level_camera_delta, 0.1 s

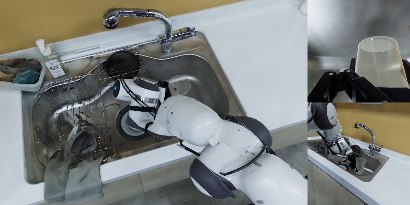R 115 953 530, 74 63 25, -33 1 94, 72. Camera 816, 0 89 46, 100 0 0

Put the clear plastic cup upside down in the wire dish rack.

R500499499501498501501
